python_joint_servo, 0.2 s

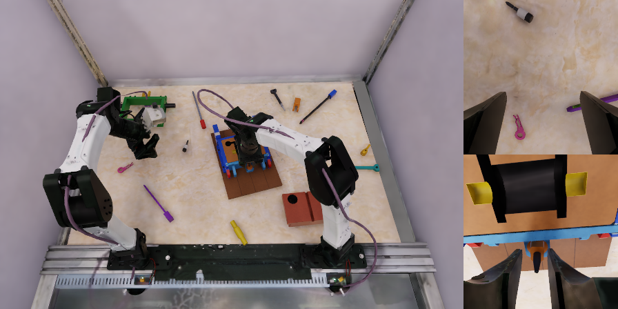R joints 41 112 89 -53 8 30, 304 -51 67, 25 5 -97, 15 -99 -1, 27. L joints 7 92 81 -65 35 68, 333 272 158, 25 -54 -80, -90 -43 0, 80. Camera -159 -17 945, 49 3 -87, 0 -100 -3
right.servo_j([0.712, 1.963, 1.545, -0.934, 0.145, 0.532])
right.gripper.move(0.027)
left.servo_j([0.118, 1.614, 1.407, -1.133, 0.611, 1.184])
left.gripper.move(0.080)

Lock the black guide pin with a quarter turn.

right.servo_j([0.707, 1.970, 1.543, -0.932, 0.145, 0.543])
right.gripper.move(0.000)
